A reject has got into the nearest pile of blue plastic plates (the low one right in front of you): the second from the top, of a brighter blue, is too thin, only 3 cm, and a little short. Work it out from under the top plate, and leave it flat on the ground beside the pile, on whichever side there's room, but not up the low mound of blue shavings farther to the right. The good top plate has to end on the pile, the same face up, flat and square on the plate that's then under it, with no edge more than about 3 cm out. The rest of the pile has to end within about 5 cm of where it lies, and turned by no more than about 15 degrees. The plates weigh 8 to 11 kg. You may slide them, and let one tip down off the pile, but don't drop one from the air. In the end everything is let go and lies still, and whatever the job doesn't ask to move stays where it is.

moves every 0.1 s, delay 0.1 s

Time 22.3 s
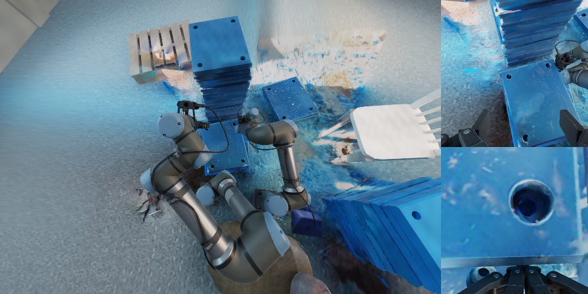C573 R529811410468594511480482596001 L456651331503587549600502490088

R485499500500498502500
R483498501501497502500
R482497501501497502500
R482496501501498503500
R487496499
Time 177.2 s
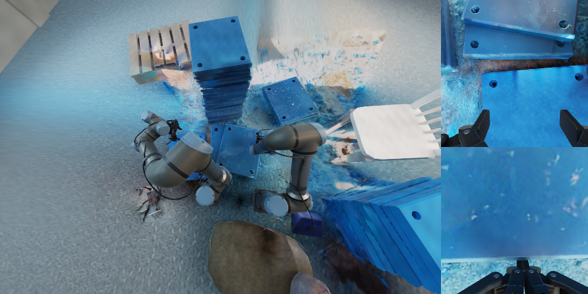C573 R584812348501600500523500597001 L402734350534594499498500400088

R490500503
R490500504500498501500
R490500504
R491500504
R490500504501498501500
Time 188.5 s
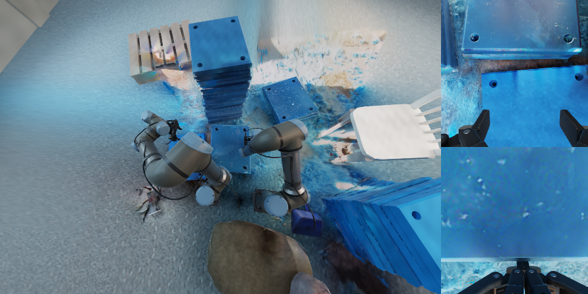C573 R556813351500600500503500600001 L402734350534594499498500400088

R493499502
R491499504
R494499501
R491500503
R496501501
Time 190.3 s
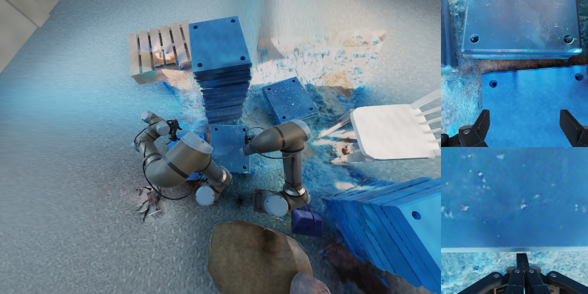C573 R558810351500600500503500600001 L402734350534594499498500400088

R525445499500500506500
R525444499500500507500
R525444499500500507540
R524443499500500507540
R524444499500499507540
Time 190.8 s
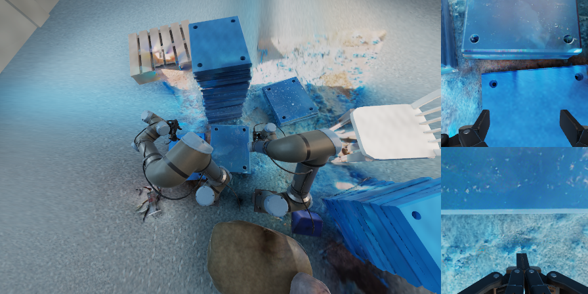C573 R569786351490600500503500600007 L402734350534594499498500400088

R524444499500499507540
R525443500501500507540
R525443500501500507540
R525443500501500507536
R524444499500499507524
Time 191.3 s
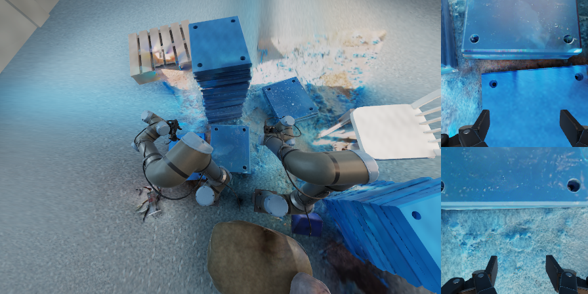C573 R580760350479598501502500600071 L402734350534594499498500400088

R515464500500500504511
R507484500
hold
hold
hold
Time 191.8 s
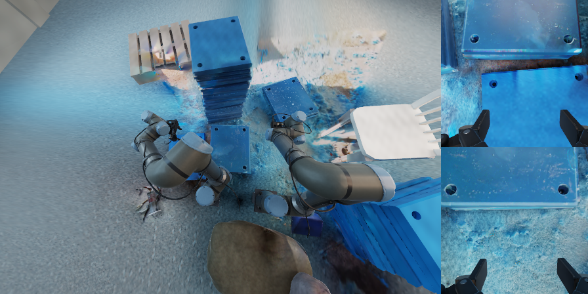C573 R585749351475597501502500600088 L402734350534594499498500400088

hold
hold
hold
hold
hold
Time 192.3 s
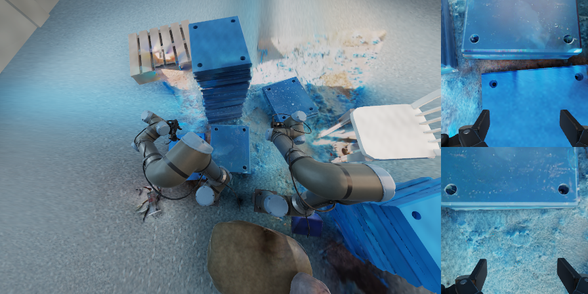C573 R585749350475597501502500600088 L402734350534594499498500400088

hold
hold
hold
hold
hold
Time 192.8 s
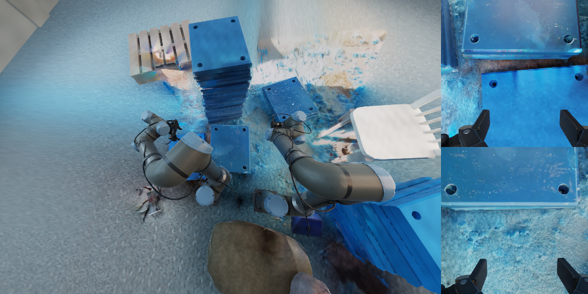C573 R585749350475597501502500600088 L402734350534594499498500400088

done
